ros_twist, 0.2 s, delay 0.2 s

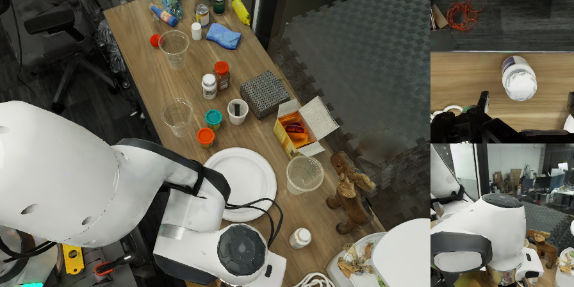R 433 -224 109, 1 1 -100, 0 100 1, 81. Camera 364 -270 948, 18 38 -91, 90 -43 0

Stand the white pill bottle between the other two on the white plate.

twist: {linear: {x: -0.003, y: -0.001, z: -0.087}, angular: {x: 0.00, y: 0.00, z: 0.00}}
gripper: {position: 0.081}
